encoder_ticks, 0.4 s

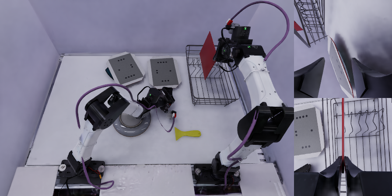R joints -2 98 99 -41 -3 5, 468 -300 265, 77 4 -64, -4 -99 -10, 3. L joints -46 128 65 40 11 94, 404 -104 42, 49 -77 -40, -22 33 -92, 50. Camera -129 14 855, 52 1 -85, 3 -100 1
2028,3168,3177,1586,2011,2110,3,1521,3505,2787,2498,2172,3117,50

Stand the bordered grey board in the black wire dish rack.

2028,3155,3166,1637,1982,2110,0,1520,3539,2793,2558,2189,3117,50
